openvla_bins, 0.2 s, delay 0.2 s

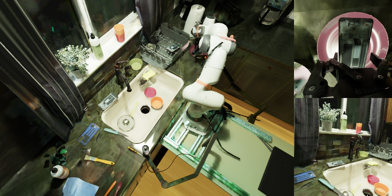R 509 -463 1632, -1 53 85, 77 54 -33, 88. Camera 1182, 0 -52 -85

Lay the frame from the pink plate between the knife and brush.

128 128 128 128 128 128 255
